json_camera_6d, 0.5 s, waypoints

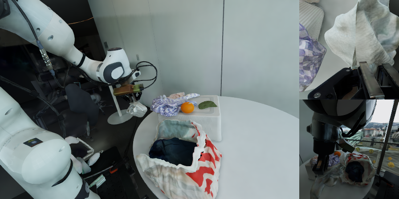R -94 23 782, 20 75 63, -98 16 13, 18. Camera 557, -20 -90 -40
{"arm": {"position": [-0.094, 0.023, 0.782], "rotation": [0.005, 0.640, -0.768, -0.979, 0.160, 0.127], "gripper": 0.018}}

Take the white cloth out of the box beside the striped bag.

{"arm": {"position": [-0.064, 0.144, 0.813], "rotation": [0.017, 0.657, -0.753, -0.979, 0.163, 0.120], "gripper": 0.000}}
